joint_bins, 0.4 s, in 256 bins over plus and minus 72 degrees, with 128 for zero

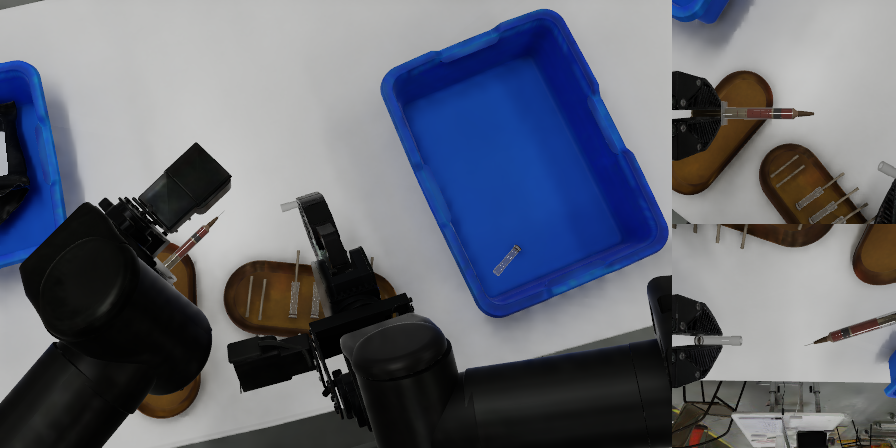R joints -39 -20 94 -91 -7 66 -28, 448 -27 124, 82 8 -57, 57 0 82, 8. L joints -37 22 -61 -89 -22 83 -57, 415 158 123, 6 2 -100, -86 -50 -6, 7. Camera 255 -4 1021, 18 -5 -98, -25 -97 0

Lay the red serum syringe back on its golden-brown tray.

141 109 97 121 101 84 137 0 159 104 181 143 121 128 158 0
